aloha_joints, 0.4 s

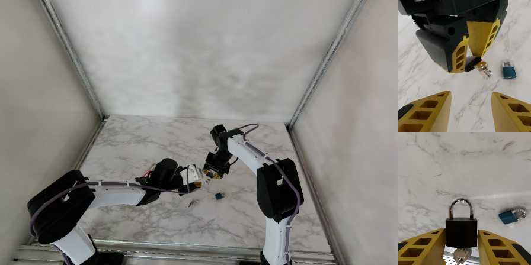R joints 25 114 92 -63 -18 40, 336 -95 96, -7 31 -95, -28 -92 -28, 32. L joints -43 98 44 24 12 23, 303 -41 113, 46 -75 -49, -89 -39 -23, 39. Camera -86 -49 825, 67 2 -74, 5 -100 2
[-0.747, 1.707, 0.776, 0.411, 0.214, 0.406, 0.42, 0.444, 1.996, 1.600, -1.106, -0.317, 0.696, 0.34]

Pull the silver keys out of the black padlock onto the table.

[-0.735, 1.730, 0.866, 0.312, 0.215, 0.322, 0.43, 0.473, 1.970, 1.570, -1.040, -0.234, 1.125, 0.00]
